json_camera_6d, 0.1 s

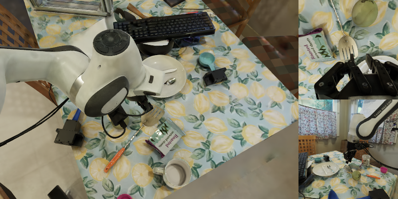R -25 12 673, 13 36 92, -55 -75 37, 30. Camera 717, 0 -45 -89
{"arm": {"position": [-0.025, 0.012, 0.673], "rotation": [-0.822, 0.560, -0.103, -0.554, -0.746, 0.369], "gripper": 0.030}}

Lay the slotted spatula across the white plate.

{"arm": {"position": [-0.044, 0.047, 0.655], "rotation": [-0.743, 0.655, -0.137, -0.657, -0.674, 0.337], "gripper": 0.030}}
